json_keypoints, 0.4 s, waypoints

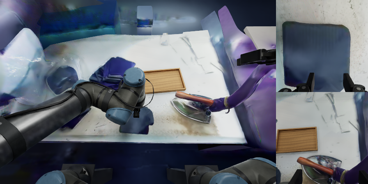R 371 -358 438, 50 2 -87, 2 -100 -1, 88. L 341 14 87, 0 0 -100, 100 -4 0, 50. Camera 84 -2 771, 47 1 -88, 1 -100 -1
{"right": {"points": [311.5, -360.3, 542.4, 370.3, -304.2, 438.9, 372.7, -411.8, 438.0]}, "left": {"points": [341.7, 13.1, 207.1, 376.1, 12.3, 87.0, 306.4, 14.8, 87.2]}}

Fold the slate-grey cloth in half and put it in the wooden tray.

{"left": {"points": [381.0, 9.6, 172.0, 408.0, 8.9, 51.9, 353.3, 10.8, 52.0]}}
